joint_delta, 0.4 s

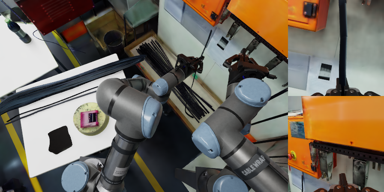R joints -44 -67 -115 -190 -31 191, 498 -316 513, 97 -24 -11, -24 -97 0, 0. L joints -115 -137 -100 47 69 -8, 621 -230 279, 68 -71 -16, -68 -70 20, 6. Camera 78 6 1071, 36 6 -93, 8 -100 -4

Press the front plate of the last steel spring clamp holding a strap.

L615661306358551431494
